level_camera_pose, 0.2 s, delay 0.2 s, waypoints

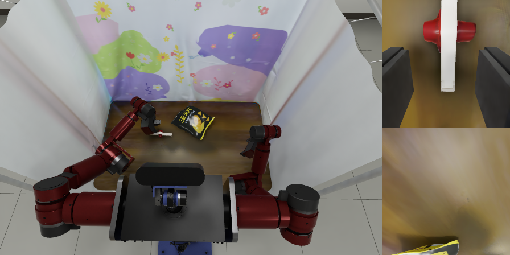R 302 1114 450, -22 97 12, -50 0 -87, 78. L -215 1162 596, 18 98 0, -2 1 -100, 37. Camera 1257, 0 89 46, 100 0 0
R576779362478597512450500413078 L446791399518598500498501400037

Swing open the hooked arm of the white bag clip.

R575779362478597513450500413078 L437802398518598499497500400036
